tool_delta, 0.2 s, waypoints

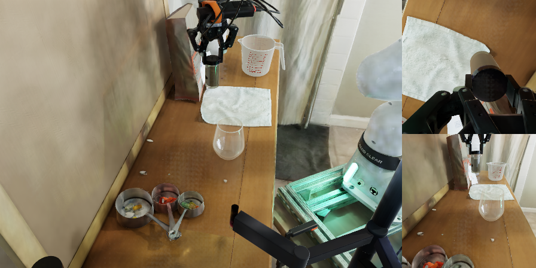R 32 463 881, 0 100 -3, -97 0 -25, 44. Camera 680, 0 64 77, 100 0 0

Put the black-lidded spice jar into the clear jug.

R479464489500497505460
